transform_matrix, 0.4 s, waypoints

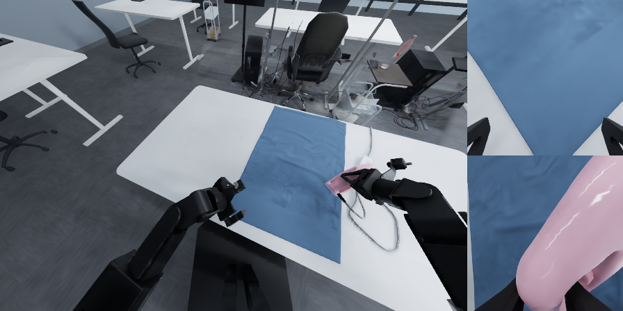R 384 -374 142, 59 18 -79, -45 -74 -50, 33. L 327 21 93, 28 -59 -75, -89 -46 2, 100. Base. Camera 217 26 590, 51 1 -86, 1 -100 -1
right matrix: 0.670 -0.451 0.589 0.384 -0.652 -0.737 0.177 -0.374 0.354 -0.503 -0.788 0.142; gripper: 0.033
left matrix: 0.357 -0.890 0.284 0.327 -0.664 -0.456 -0.592 0.021 0.657 0.023 -0.754 0.093; gripper: 0.100
base: 0.000 0.000 0.000

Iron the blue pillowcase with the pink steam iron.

right matrix: 0.658 -0.413 0.630 0.374 -0.597 -0.796 0.102 -0.424 0.459 -0.443 -0.770 0.142; gripper: 0.000
left matrix: 0.361 -0.889 0.283 0.327 -0.666 -0.458 -0.590 0.021 0.653 0.024 -0.757 0.097
